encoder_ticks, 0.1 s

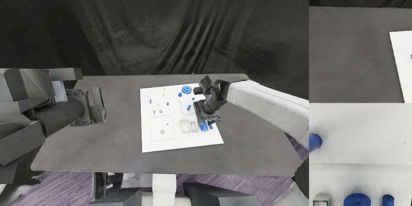R joints 8 115 86 -57 1 5, 346 -196 36, 7 0 -100, 6 -100 0, 47. L joints -1 73 72 -42 -1 0, 340 247 220, 73 0 -68, 0 -100 0, 73. Camera 157 37 547, 54 1 -84, -4 -100 -4
2144,3356,3029,1400,2054,2107,47,2038,2881,2872,1572,2042,2045,73

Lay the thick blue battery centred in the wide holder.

2144,3356,3029,1400,2054,2107,3,2038,2881,2872,1572,2042,2045,73
